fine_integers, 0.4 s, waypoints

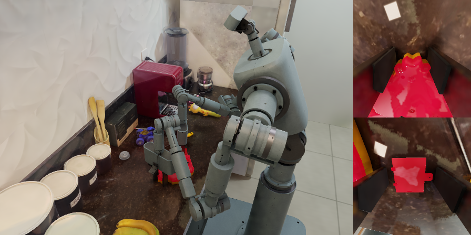R 350 -13 12, 0 1 -100, 40 -92 -1, 73. L 361 220 15, 0 1 -100, 96 -29 0, 47. Camera -27 995 948, 31 -77 -56, -93 -37 0
35009,-1297,1244,-30642,-6398,-80,7258,36125,22034,1453,-25215,-18654,-62,4705

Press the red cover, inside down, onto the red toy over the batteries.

35082,-1363,1213,-30646,-6404,-148,5194,36107,22046,1621,-25223,-18648,-39,6341
